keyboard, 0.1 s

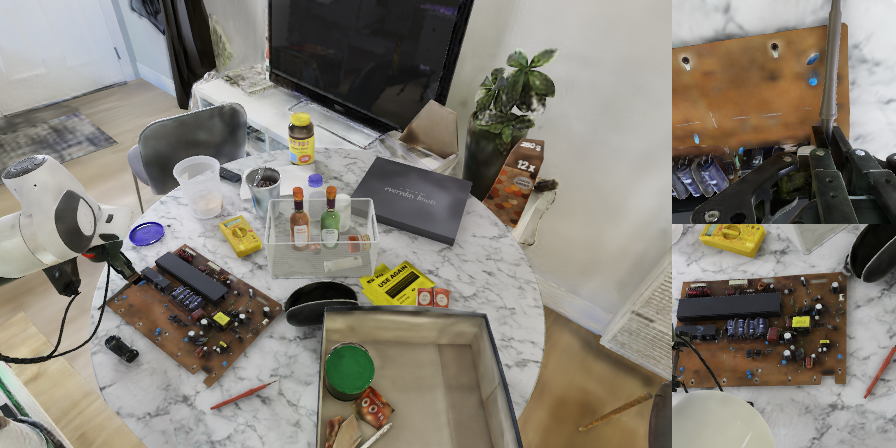R -436 711 577, 14 98 14, -73 1 69, 9. Camera 745, 2 68 73, 100 -3 0

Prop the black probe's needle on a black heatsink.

> x6
